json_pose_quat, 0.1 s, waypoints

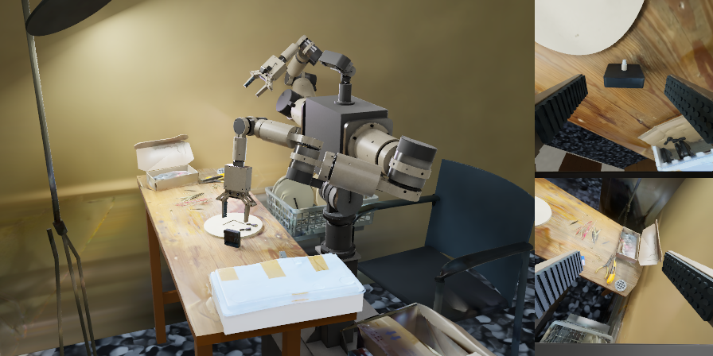R 178 -514 391, 76 4 -64, 34 -88 34, 76. L 441 101 90, 13 12 -98, -69 73 0, 75. Camera 901 1678 835, -32 -88 -34, -94 34 0
{"right": {"position": [0.178, -0.514, 0.391], "rotation": [0.087, 0.876, 0.232, 0.414], "gripper": 0.076}, "left": {"position": [0.441, 0.101, 0.090], "rotation": [0.081, -0.367, 0.926, 0.034], "gripper": 0.075}}

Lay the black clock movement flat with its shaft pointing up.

{"left": {"position": [0.441, 0.101, 0.086], "rotation": [0.082, -0.366, 0.926, 0.034], "gripper": 0.076}}
